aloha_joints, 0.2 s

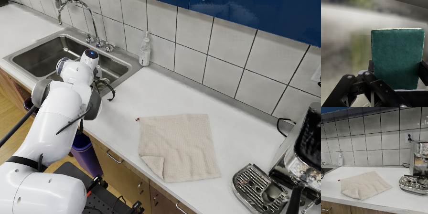R joints 29 78 24 -53 5 142 22, 571 616 -61, -8 49 -87, -6 87 49, 66. Camera 2 -362 832, 58 39 -72, 56 -83 0
[0.511, 1.358, 0.420, -0.921, 0.084, 2.470, 0.384, 0.75]

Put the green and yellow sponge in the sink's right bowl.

[0.518, 1.444, 0.428, -0.810, 0.088, 2.466, 0.351, 0.29]
